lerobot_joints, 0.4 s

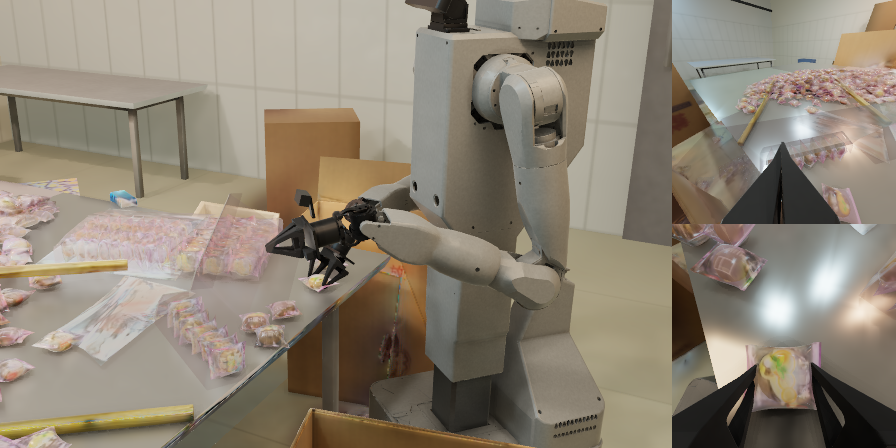R joints 32 -25 13 124 -20 -45 -10, 357 -172 21, 63 19 -75, 29 -96 0, 59. L joints -9 5 -10 -123 4 33 -9, 570 147 264, 98 -7 -17, -7 -100 0, 0. Camera 971 1634 876, -32 -88 -34, -94 35 0
{"right_j1.pos": 31.9, "right_j2.pos": -24.6, "right_j3.pos": 12.9, "right_j4.pos": 124.4, "right_j5.pos": -20.1, "right_j6.pos": -45.1, "right_j7.pos": -9.7, "right_grip.pos": 66, "left_j1.pos": -9.2, "left_j2.pos": 4.6, "left_j3.pos": -9.8, "left_j4.pos": -123.2, "left_j5.pos": 4.4, "left_j6.pos": 33.3, "left_j7.pos": -8.7, "left_grip.pos": 0}

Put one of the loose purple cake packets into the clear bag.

{"right_j1.pos": 30.7, "right_j2.pos": -24.7, "right_j3.pos": 11.5, "right_j4.pos": 130.6, "right_j5.pos": -23.4, "right_j6.pos": -52.3, "right_j7.pos": -12.2, "right_grip.pos": 62, "left_j1.pos": -8.9, "left_j2.pos": 4.8, "left_j3.pos": -9.6, "left_j4.pos": -123.4, "left_j5.pos": 4.6, "left_j6.pos": 33.9, "left_j7.pos": -8.3, "left_grip.pos": 0}
